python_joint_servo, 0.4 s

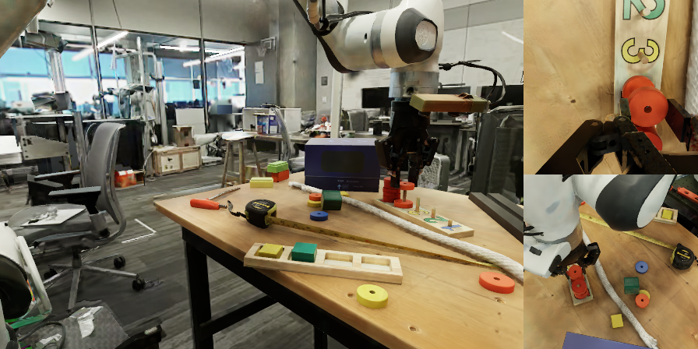R joints 4 38 -3 -81 3 118 -66, 719 26 65, -1 0 -100, -91 41 1, 36. Camera 63 -305 233, 62 75 -21, 77 -64 -2
arm.servo_j([0.074, 0.662, -0.054, -1.411, 0.060, 2.053, -1.157])
arm.gripper.move(0.036)

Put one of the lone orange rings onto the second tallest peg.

arm.servo_j([0.075, 0.669, -0.054, -1.415, 0.060, 2.074, -1.155])
arm.gripper.move(0.000)
